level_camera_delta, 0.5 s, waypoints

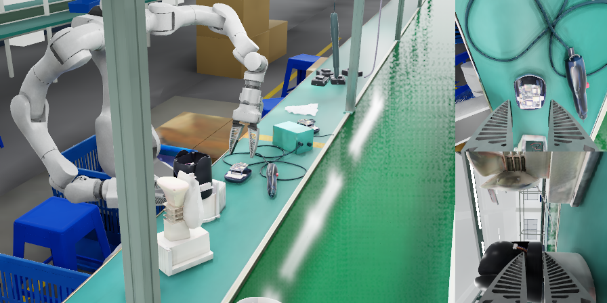R -158 782 1583, 97 -8 -22, 7 100 -5, 32. L 53 796 1944, -16 93 -33, 90 0 -44, 74. Camera 888, 0 38 93, 100 0 0

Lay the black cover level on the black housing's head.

R500500500500500500468 L490553483500497500500
